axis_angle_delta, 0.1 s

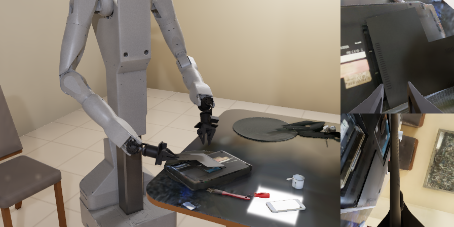R 592 -34 96, 71 69 -14, -3 23 97, 2. L 567 153 117, 59 -39 -71, -30 -92 25, 30. Base. Camera 1964 -911 907, -80 49 -34, 52 85 0

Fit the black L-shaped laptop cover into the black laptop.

right position: 0.0 0.1 0.0; gripper: 0.0
left position: -0.3 -0.8 -0.2; rotation: -0.08 0.07 -0.99 1.0; gripper: 3.0
base: 0.0 0.0 0.0
